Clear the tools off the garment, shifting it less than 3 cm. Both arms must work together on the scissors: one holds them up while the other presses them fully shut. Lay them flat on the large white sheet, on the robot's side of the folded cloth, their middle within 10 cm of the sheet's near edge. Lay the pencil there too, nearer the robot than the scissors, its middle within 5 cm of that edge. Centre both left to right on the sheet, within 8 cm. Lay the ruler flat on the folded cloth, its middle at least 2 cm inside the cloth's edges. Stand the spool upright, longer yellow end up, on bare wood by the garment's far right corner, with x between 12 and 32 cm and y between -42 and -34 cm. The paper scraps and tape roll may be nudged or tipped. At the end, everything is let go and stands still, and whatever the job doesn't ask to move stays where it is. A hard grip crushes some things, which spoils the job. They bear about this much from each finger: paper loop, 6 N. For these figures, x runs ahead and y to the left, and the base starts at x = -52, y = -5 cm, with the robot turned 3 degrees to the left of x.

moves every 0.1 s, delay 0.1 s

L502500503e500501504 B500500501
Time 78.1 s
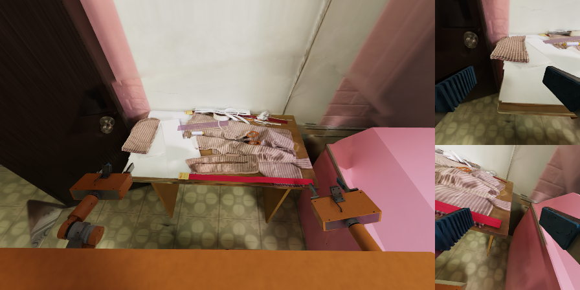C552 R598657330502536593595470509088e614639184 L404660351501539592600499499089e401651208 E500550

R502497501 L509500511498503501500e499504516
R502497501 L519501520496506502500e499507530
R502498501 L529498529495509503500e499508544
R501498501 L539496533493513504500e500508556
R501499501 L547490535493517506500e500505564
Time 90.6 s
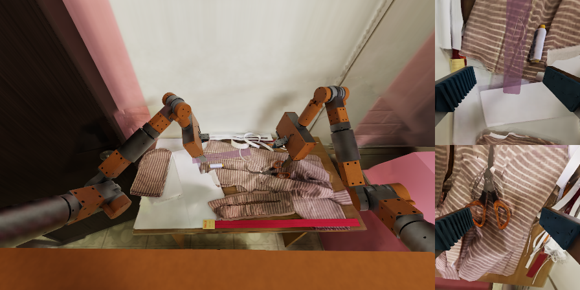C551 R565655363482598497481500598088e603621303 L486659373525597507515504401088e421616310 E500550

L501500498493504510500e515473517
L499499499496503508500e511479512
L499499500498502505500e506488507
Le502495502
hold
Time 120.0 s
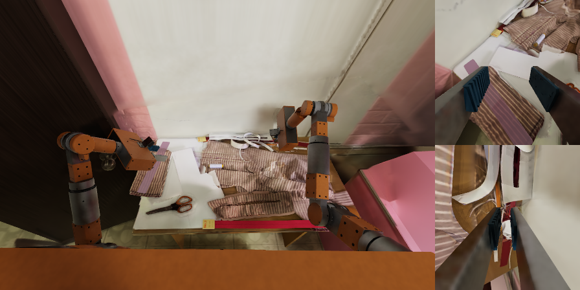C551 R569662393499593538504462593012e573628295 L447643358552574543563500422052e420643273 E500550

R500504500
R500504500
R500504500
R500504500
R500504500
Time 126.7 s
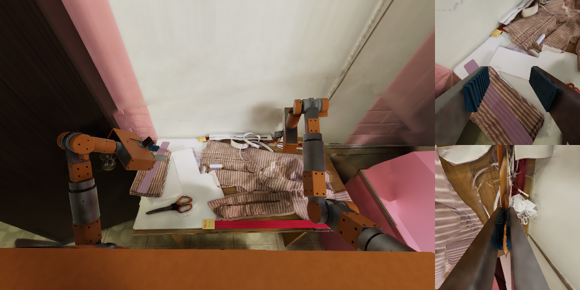C551 R579661389520593530511467594003e573626296 L447643358552574543563500422052e420643273 E500550

R502491498500500503500
R502489496500500504500
R502487496501501504500
R502487496501500504500
R502491497501500503500
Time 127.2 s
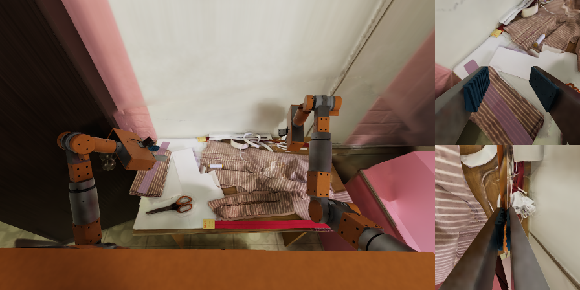C551 R580656386514594531513468594003e574626296 L447643358552574543563500422052e420643273 E500550

R501496499
hold
hold
hold
R492498500e498499500
R469493500501498503500e493497501
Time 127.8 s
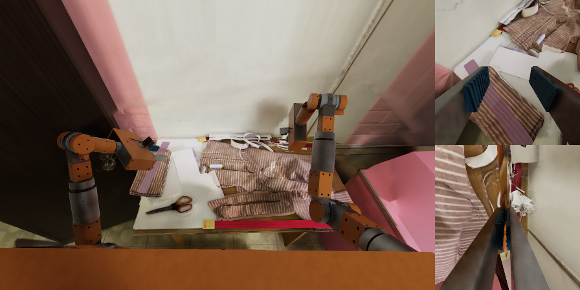C551 R580654385512594531514467593003e573626296 L447643358552574543563500422052e420643273 E500550

R439487498502496505500e485495502
R415482492502495506500e479493502
R399478483501494507500e475491502
R394477472500493507500e472489502
R396478462500492505500e472489501
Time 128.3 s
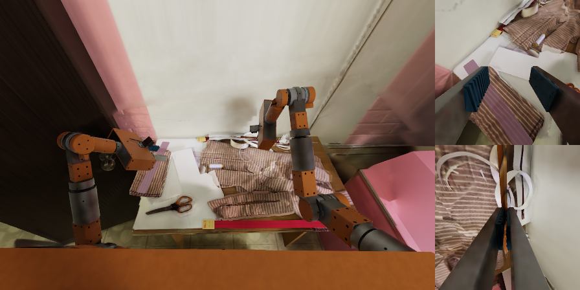C551 R540646380499594534511467594003e565623297 L447643358552574543563500422052e420643273 E500550

R406482454499493504500e473489500
R420486451498494502500e475489499
R437490455499495500500e479490499
R455493464499496500500e485492499
R475496478e491495499
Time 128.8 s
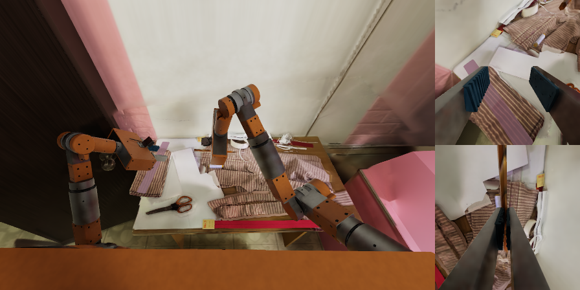C551 R497639357491595530503470595003e552618297 L447643358552574543563500422052e420643273 E500550

R491498492e497498500
R498500498
hold
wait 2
R494503494500499500500e499500499
R478511477498498499500e494501495
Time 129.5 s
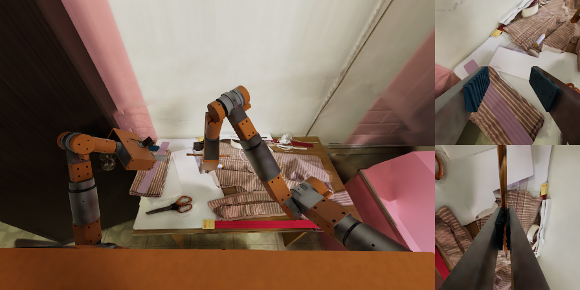C551 R493638353491595530501470595003e550617297 L447643358552574543563500422052e420643273 E500550

R461522455496497499500e487502490
R451531435495497498500e483503485
R453536424494498497500e480503483
R460536422494498496500e480502483
R470534427495499495500e482501484
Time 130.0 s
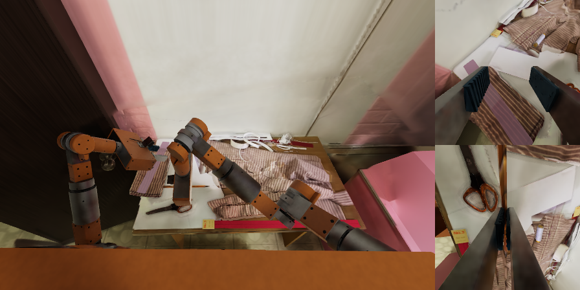C551 R472652323493597522498478598003e543618292 L447643358552574543563500422052e420643273 E500550

R481527442496500495500e486500487
R490516465498499497500e492500492
R496506487e498500497
R500501498
hold
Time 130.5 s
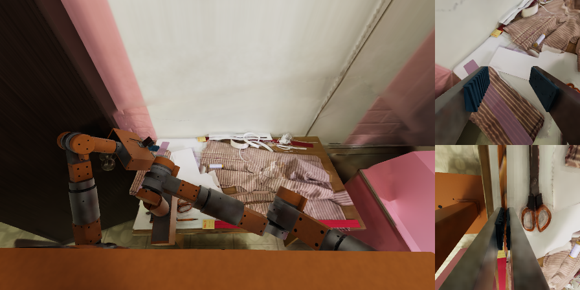C551 R464662302498599516495484599003e538618286 L447643358552574543563500422052e420643273 E500550

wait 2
R500506500500501500490
R500512501
R501514501
R501514501
R500513501e501509489
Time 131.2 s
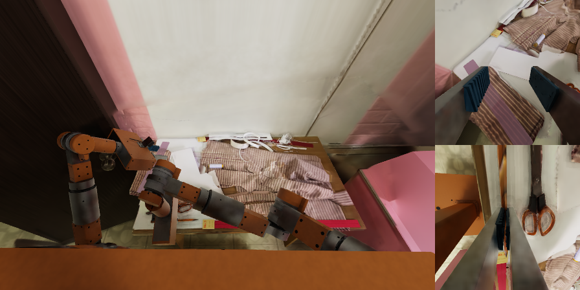C551 R464666303498599517497483599002e539620286 L447643358552574543563500422052e420643273 E500550

R500510501e500509487
R500508498
R500504499
R501502500
R500501500500499500514
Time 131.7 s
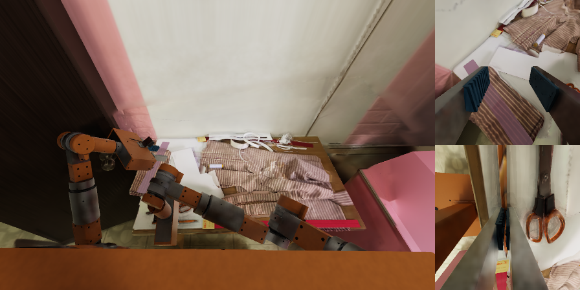C551 R464670303498599517497483599002e539622282 L447643358552574543563500422052e420643273 E500550

R500501500500499500512e499503495
R500500500500500500506e499503495
hold
hold
hold
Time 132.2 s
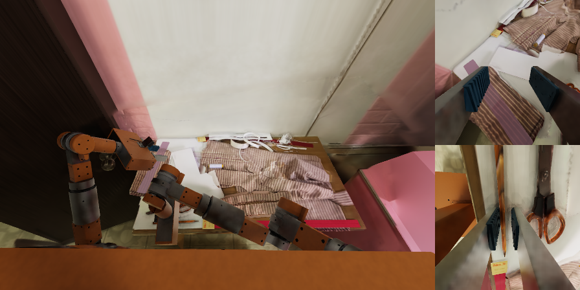C551 R464671304498599517496483598014e539623281 L447643358552574543563500422052e420643273 E500550

R500494500
R500488500
R500486500
R500486500
R499485500500500500534
R499485500500500500534
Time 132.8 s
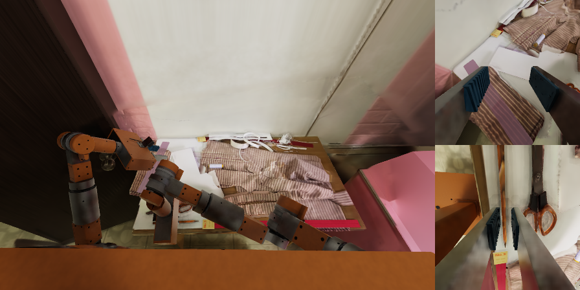C551 R465665303498599516496484599019e538621282 L447643358552574543563500422052e420643273 E500550

R499485500500500500525
R500486500500500500512
R500488501
R499493501
R499498500
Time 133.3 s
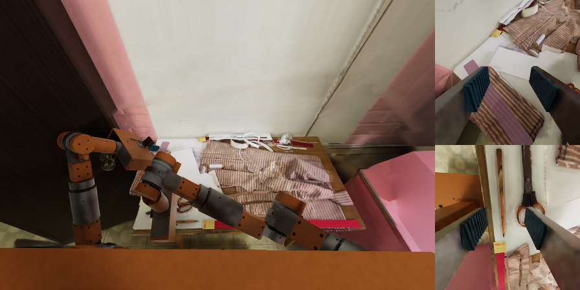C551 R465658303499599516496484599048e536619284 L447643358552574543563500422052e420643273 E500550

hold
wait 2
R500500502499500501500e502501500
R501501506496499503500e505503501
R502502511492498506500e509506502
R504503519489497508500e514508503
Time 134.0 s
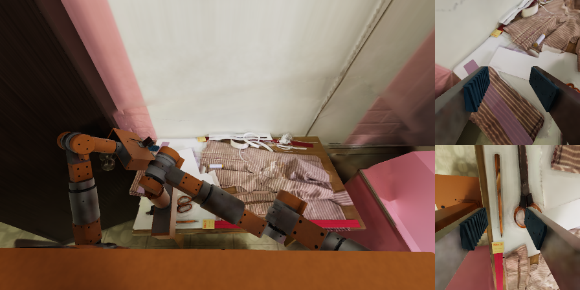C551 R464658305495599512495487599048e537619284 L447643358552574543563500422052e420643273 E500550

R507504527487497511500e517509504
R510503534487498515500e521511505
R515503541488499518500e524512505
R520502547490500520500e526512504
R527502552493501521500e528512504
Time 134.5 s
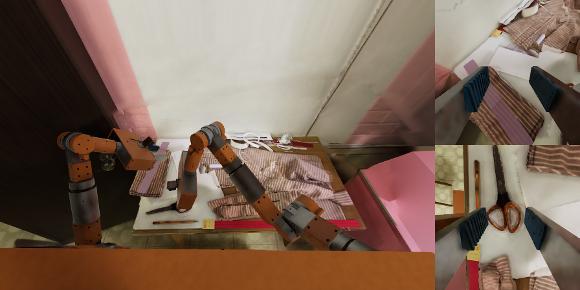C551 R469658322468594490489507599048e547624287 L447643358552574543563500422052e420643273 E500550

R533501555497503522500e528511503
R539501556499505521500e528511502
R543502553501506518500e526509502
R543501548504507516500e524508501
R539502540504507513500e521507499
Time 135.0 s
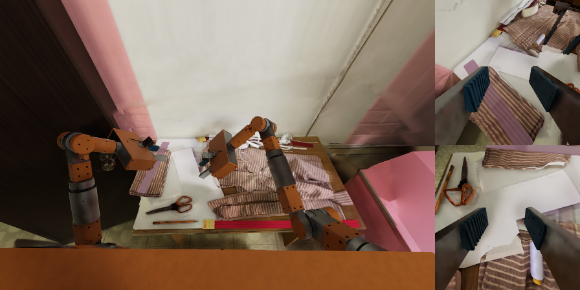C551 R487658351434575492492504600048e561629288 L447643358552574543563500422052e420643273 E500550

R532502529503506509500e515504500
R520501516502503505500e509502500
R508501506e504501500
hold
hold
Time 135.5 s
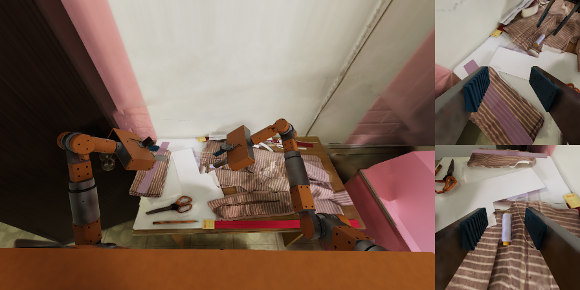C551 R498659361425567499499500600048e567631288 L447643358552574543563500422052e420643273 E500550

hold
hold
R500506500500501500485
R500512500500501500485
R500514499500501500492
R499514499
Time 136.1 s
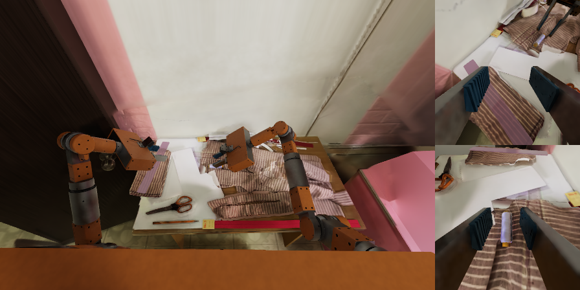C551 R498661361425566500500500600036e567632287 L447643358552574543563500422052e420643273 E500550

R500515499500502500500
R500510500
R500509499
R500510500
R500507499
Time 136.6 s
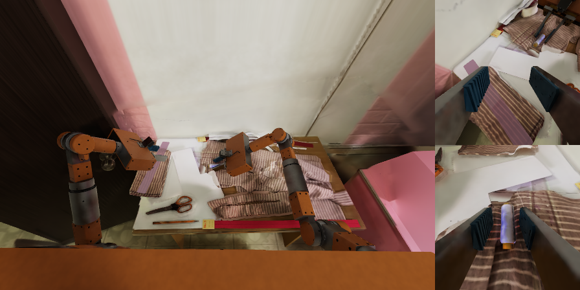C551 R498668361425566502502499600034e567634284 L447643358552574543563500422052e420643273 E500550

R501503499
R501502500
R500502501500500499466
R500501500500500499466
R500500500500500500476
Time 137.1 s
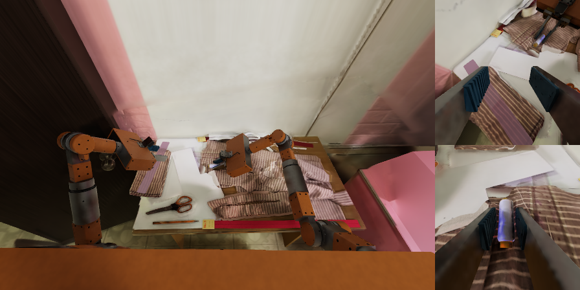C551 R498669361425567502502499600022e567634284 L447643358552574543563500422052e420643273 E500550

R500500500500500500482
R500500500500500500482
R500500500500500500482
R500494500
R500488500
R500485500
R500485501
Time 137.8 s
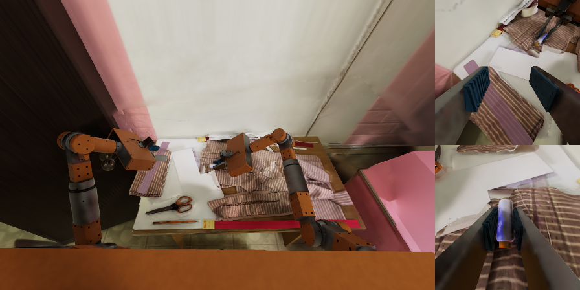C551 R498667361426567501502500600019e567634284 L447643358552574543563500422052e420643273 E500550

R500486501
R500486500
R500488500
R500494501
R500498500
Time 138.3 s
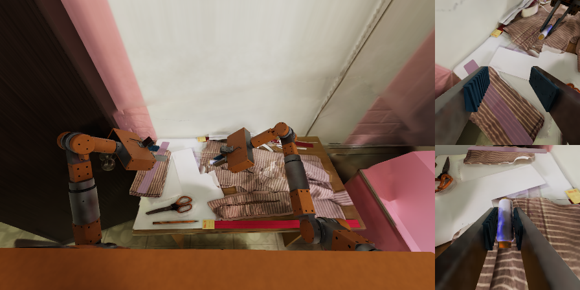C551 R499661361426567501502500600019e567632286 L447643358552574543563500422052e420643273 E500550

hold
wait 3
R509496504503497496490e504496507
R535484515510492485490e516488523
R565468528518489472490e530478539
R588452537522489463490e539469548
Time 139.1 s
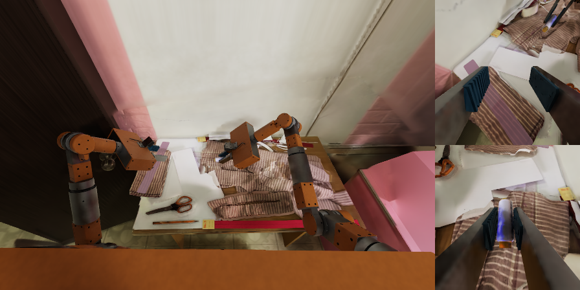C551 R509656364437578502492491599019e571629292 L447643358552574543563500422052e420643273 E500550

R596443536521492461490e541463547
R584444528517496467490e536465538
R554460517511499479490e524476523
R521483507504500492490e509490509
R504497501
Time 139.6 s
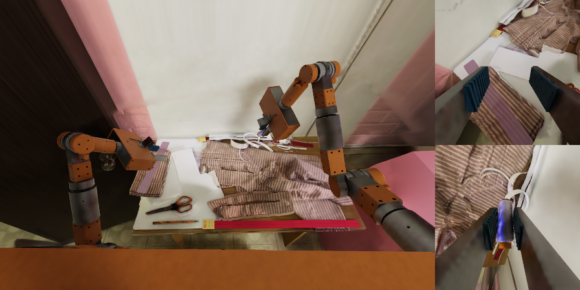C551 R547632377485596524472473592019e588614310 L447643358552574543563500422052e420643273 E500550

hold
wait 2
R515509504501500495490e507503498
R552531511504501482490e525510493
R596552515505501467490e545516485
R627558510504499457490e557518478
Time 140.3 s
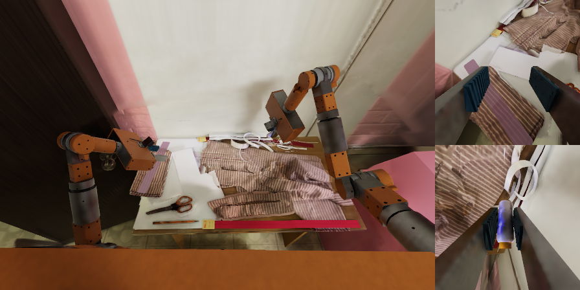C551 R563641381504596527467475591019e594616308 L447643358552574543563500422052e420643273 E500550

R634548501502497455490e560516474
R615532493499496460490e552511475
R574517492498496474490e533505483
R528506496499498490490e513502493
R505501499
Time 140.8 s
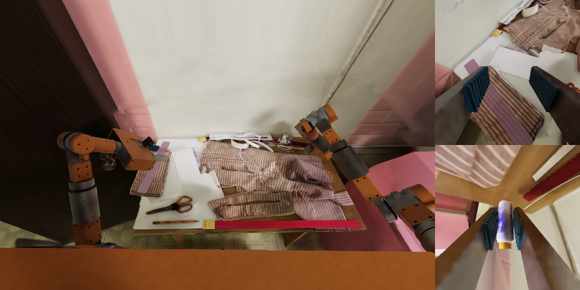C551 R616660380559575530454501589019e618623297 L448643358552574542563500422052e420643273 E500550

hold
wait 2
R499505503
R498510506
R497512507
R497511506
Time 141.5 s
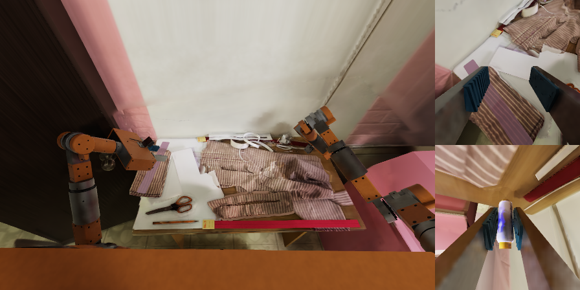C551 R616663382559574531454500589019e618623297 L447643358552574543563500422052e420643273 E500550

R499508503
R500507501
R500504500
R499502499
R500501500500500500524
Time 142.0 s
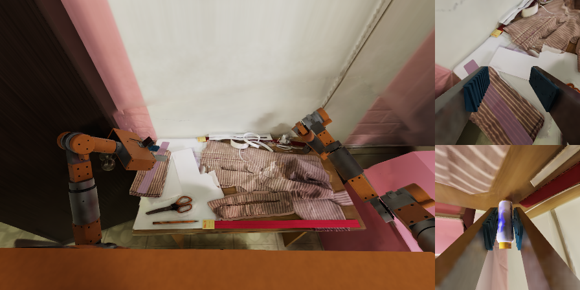C551 R615665383559574531454500589019e616623298 L447643358552574543563500422052e420643273 E500550

R500501500500500500524
R500500500500500500519
R500500500500500500506
hold
hold
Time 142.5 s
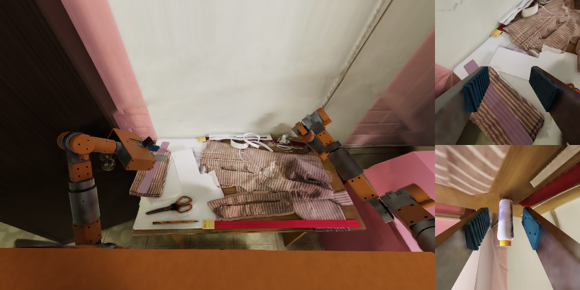C551 R615666383559574531454500589042e616623298 L447643358552574543563500422052e420643273 E500550

hold
R497494499
R495489498
R494488498
R494487497
R495488498
R495489498
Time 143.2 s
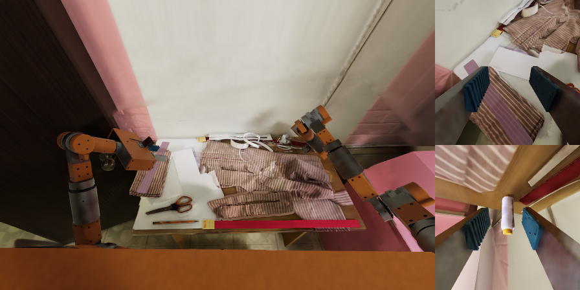C551 R613661381560574530454501589042e615623298 L447643358552574543563500422052e420643273 E500550

R494488497e494500502
R494487498e493500502
R493488498
R495489498
R497494499
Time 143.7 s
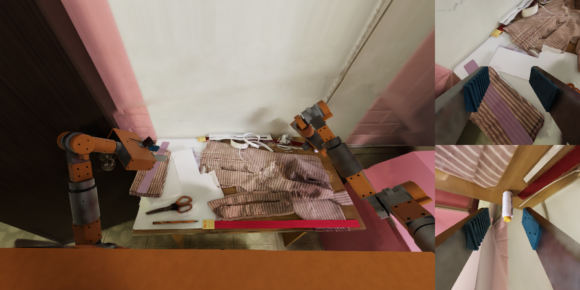C551 R610655380560574530454501589042e614622300 L447643358552574543563500422052e420643273 E500550

hold
hold
hold
hold
hold
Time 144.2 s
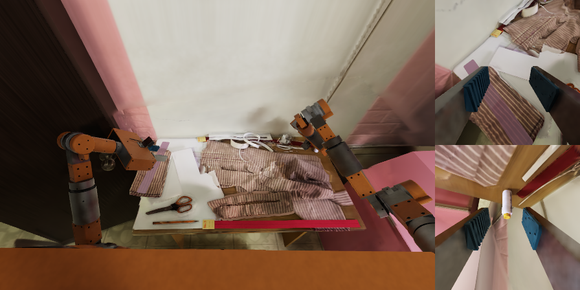C551 R610654380559574531454501589042e613622300 L447643358552574543563500422052e420643273 E500550

hold
hold
hold
hold
hold
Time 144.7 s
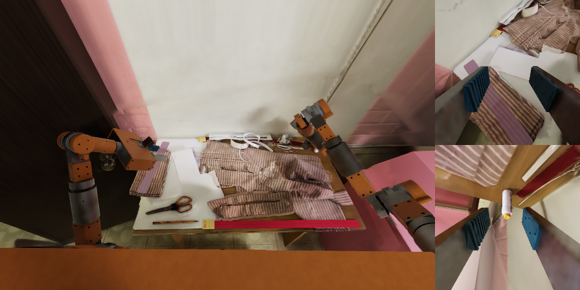C551 R610654380559574531454501589042e613622300 L447643358552574543563500422052e420643273 E500550

hold
hold
hold
hold
hold
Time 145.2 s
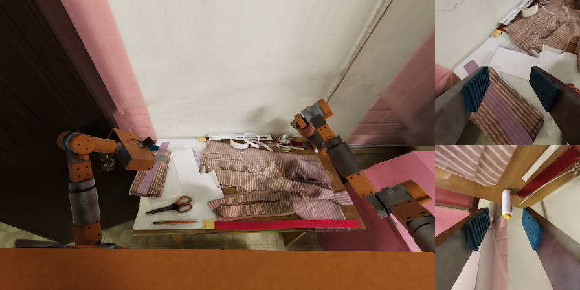C551 R610654380559574531454501589042e613622300 L447643358552574543563500422052e420643273 E500550

done
